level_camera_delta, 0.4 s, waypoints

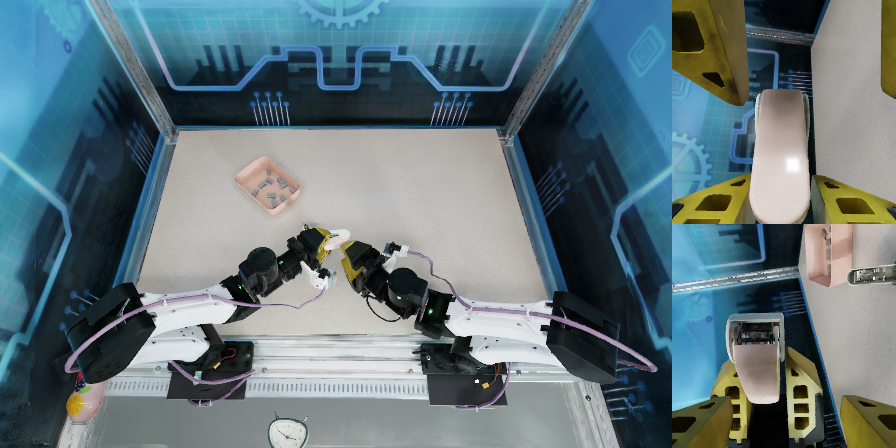R 20 762 361, -69 16 70, 5 98 -17, 54. L -24 757 402, 75 9 66, 1 99 -15, 27. Camera 944, 0 86 50, 100 0 0

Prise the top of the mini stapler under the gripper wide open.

R480488513502498503501 L500500500500500500473
